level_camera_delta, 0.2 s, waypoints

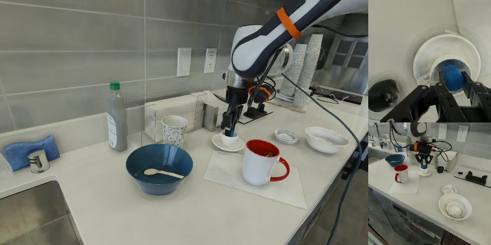R 193 328 638, 0 100 -1, -55 0 -83, 29. Camera 393, 3 43 90, 100 -8 0

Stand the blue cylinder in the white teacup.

R502497500500501500471
